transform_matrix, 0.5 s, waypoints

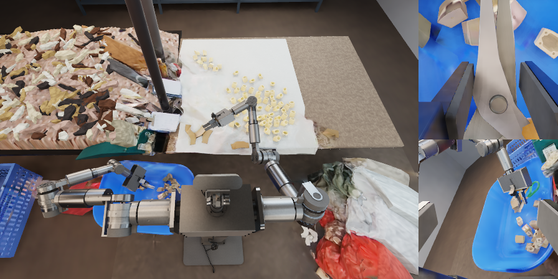R 466 36 513, -42 88 -23, 71 16 -69, 61. L 256 445 134, -16 -43 -89, -93 37 -1, 27. Camera -151 29 1518, 47 -1 -88, -2 -100 0
right matrix: 0.565 0.709 -0.423 0.466 0.451 0.164 0.877 0.036 0.691 -0.686 -0.227 0.513; gripper: 0.061
left matrix: -0.332 -0.930 -0.156 0.256 -0.827 0.366 -0.427 0.445 0.455 -0.013 -0.891 0.134; gripper: 0.027

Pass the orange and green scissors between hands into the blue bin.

right matrix: 0.564 0.709 -0.423 0.466 0.452 0.164 0.877 0.036 0.691 -0.686 -0.228 0.513; gripper: 0.060
left matrix: -0.407 -0.898 -0.164 0.215 -0.871 0.436 -0.228 0.526 0.276 0.051 -0.960 0.079; gripper: 0.000
